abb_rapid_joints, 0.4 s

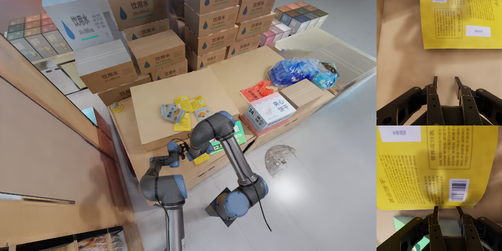R joints -98 -151 -114 -6 79 274, 479 -531 18, -3 -20 -98, 98 -22 2, 33. L joints -124 -164 -68 -31 74 71, 530 -328 22, -7 -28 -96, -96 28 -2, 32. Camera 118 -54 1376, 40 -32 -86, -64 -77 0
T_ROB_R: MoveAbsJ [-97.9,-150.7,-113.7,-5.7,78.9,273.9], vmax, fine, tool0;
T_ROB_R: g_MoveTo 33.2;
T_ROB_L: MoveAbsJ [-123.8,-164.3,-67.9,-31.4,74.4,70.9], vmax, fine, tool0;
T_ROB_L: g_MoveTo 32.4;

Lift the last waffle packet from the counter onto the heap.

T_ROB_R: MoveAbsJ [-103.3,-150.9,-111.8,-6.5,94.4,268.4], vmax, fine, tool0;
T_ROB_R: g_MoveTo 32.8;
T_ROB_L: MoveAbsJ [-125.1,-165.6,-65.3,-32.3,74.5,69.6], vmax, fine, tool0;
T_ROB_L: g_MoveTo 31.7;
